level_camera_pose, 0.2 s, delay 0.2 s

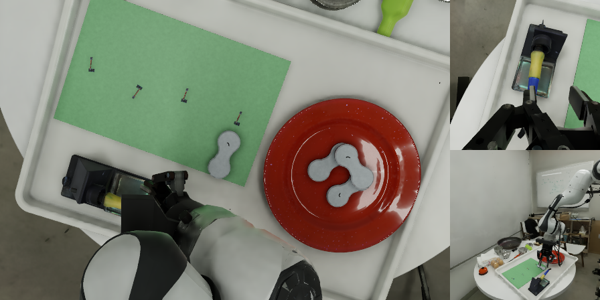R -128 745 -189, -53 85 5, 7 -1 100, 44. Camera 855, -3 99 -15, 100 3 0
R468686203447585505507499600044

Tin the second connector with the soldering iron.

R461690198444582512522500598044
